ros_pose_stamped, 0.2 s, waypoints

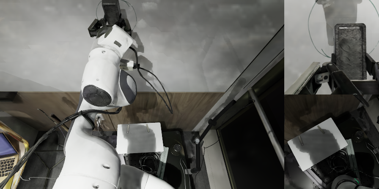R 532 98 740, 100 -3 -2, 3 100 -1, 51. Camera -2 6 1054, 54 -1 -84, -2 -100 0
pose: {position: {x: 0.5320, y: 0.0983, z: 0.7400}, orientation: {x: 0.009, y: 0.713, z: -0.012, w: 0.701}}
gripper: {position: 0.0506}

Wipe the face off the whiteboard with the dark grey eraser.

pose: {position: {x: 0.5415, y: 0.0780, z: 0.7300}, orientation: {x: 0.007, y: 0.713, z: -0.011, w: 0.701}}
gripper: {position: 0.0107}
